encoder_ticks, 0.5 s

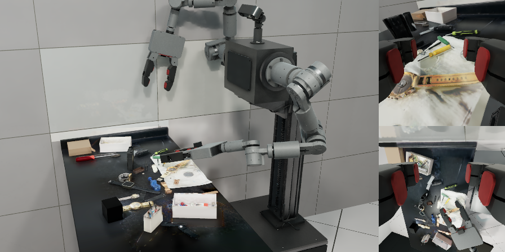R joints 79 107 64 90 -151 -73 -118, 379 -397 319, 28 2 -96, -96 -2 -28, 106. L joints -54 -106 125 -107 155 -25 -108, 399 -91 36, 62 -71 -34, -79 -59 -20, 106. Camera 943 1678 870, -32 -88 -34, -94 34 0
2942,3267,2779,3074,326,1223,709,106,1439,844,3467,828,3807,1762,816,106

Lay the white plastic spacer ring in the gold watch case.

2941,3265,2778,3071,325,1222,708,106,1450,830,3468,812,3818,1742,820,106
